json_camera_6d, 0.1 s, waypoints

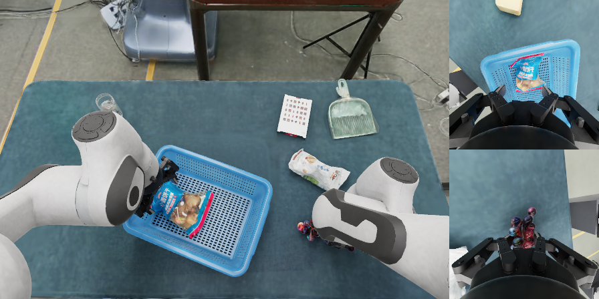R 303 235 798, -7 60 79, -33 74 -59, 41. L -157 117 726, 13 47 87, 56 -76 33, 85. Camera 862, -1 -40 -92
{"right": {"position": [0.303, 0.235, 0.798], "rotation": [0.940, 0.309, -0.147, -0.334, 0.735, -0.589], "gripper": 0.041}, "left": {"position": [-0.157, 0.117, 0.726], "rotation": [-0.820, -0.442, 0.363, 0.557, -0.763, 0.328], "gripper": 0.085}}

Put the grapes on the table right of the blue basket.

{"right": {"position": [0.300, 0.235, 0.797], "rotation": [0.940, 0.311, -0.137, -0.330, 0.738, -0.589], "gripper": 0.001}, "left": {"position": [-0.157, 0.116, 0.726], "rotation": [-0.821, -0.439, 0.366, 0.555, -0.765, 0.326], "gripper": 0.085}}
